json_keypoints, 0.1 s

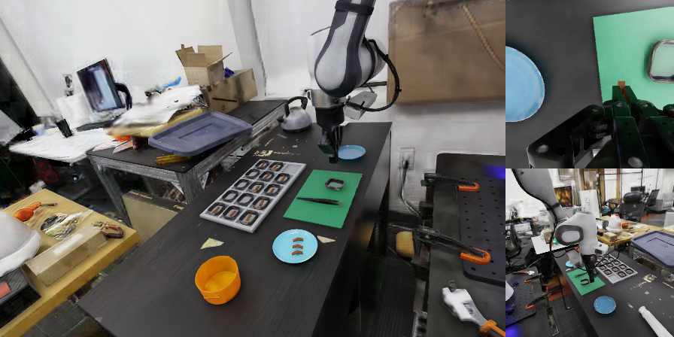R 443 -150 59, -1 0 -100, 12 99 0, 6. Camera 225 530 450, 54 -70 -47, -84 -50 -22
{"arm": {"points": [443.2, -150.0, 179.1, 441.0, -162.3, 59.1, 444.0, -136.9, 59.2]}}

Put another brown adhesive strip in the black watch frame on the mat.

{"arm": {"points": [428.3, -89.6, 182.2, 425.7, -99.0, 62.2, 429.6, -79.4, 62.3]}}
